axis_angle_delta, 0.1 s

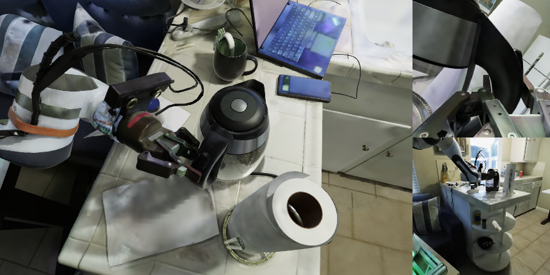R 831 -56 496, 81 -58 1, -50 -70 51, 37. Camera 834 -187 876, 2 45 -89, 100 -3 1

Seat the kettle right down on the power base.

gripper: 6.3
